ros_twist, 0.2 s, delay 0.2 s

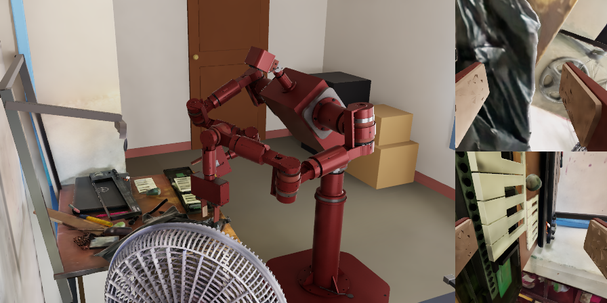R 565 -228 84, 93 -10 -35, 35 -5 93, 74. L 687 251 116, -1 0 -100, -41 91 1, 48. Base. Head 0 63. Camera 1195 1594 876, -37 -86 -34, -92 39 0

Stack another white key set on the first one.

right_twist: {linear: {x: 0.003, y: 0.005, z: -0.003}, angular: {x: -0.01, y: -0.01, z: 0.00}}
right_gripper: {position: 0.074}
left_twist: {linear: {x: 0.000, y: 0.000, z: 0.000}, angular: {x: 0.00, y: 0.00, z: 0.00}}
left_gripper: {position: 0.048}
cmd_vel: {linear: {x: 0.000, y: 0.000}, angular: {z: 0.00}}
head: {pan: 0.00, tilt: 0.00}
